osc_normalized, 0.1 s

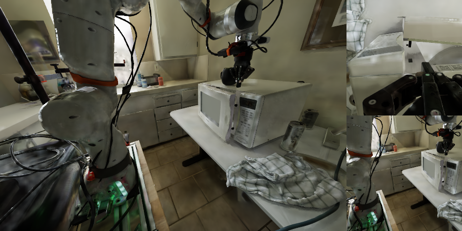R 648 17 341, 0 0 -100, 14 99 -1, 0. Camera 95 -383 468, 35 84 -41, 90 -42 -9

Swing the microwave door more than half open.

[-0.014, -0.001, -0.064, 0.000, 0.000, 0.000, 1.00]
